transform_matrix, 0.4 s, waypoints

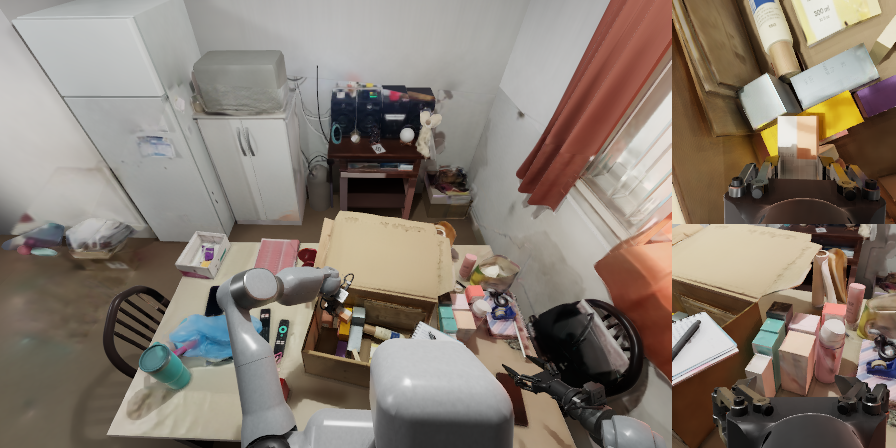R 294 -456 305, 75 30 -60, 36 -93 -2, 89. L 534 101 124, 12 -19 -98, -83 52 -20, 40. Camera -67 71 1271, 70 4 -72, 5 -100 -2
right matrix: 0.561 0.359 0.746 0.294 0.200 -0.933 0.299 -0.456 0.803 -0.018 -0.596 0.305; gripper: 0.089
left matrix: -0.547 -0.829 0.116 0.534 -0.832 0.522 -0.187 0.101 0.095 -0.198 -0.976 0.124; gripper: 0.040

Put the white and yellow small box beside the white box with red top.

left matrix: -0.548 -0.829 0.112 0.530 -0.831 0.525 -0.185 0.099 0.095 -0.194 -0.976 0.146; gripper: 0.000
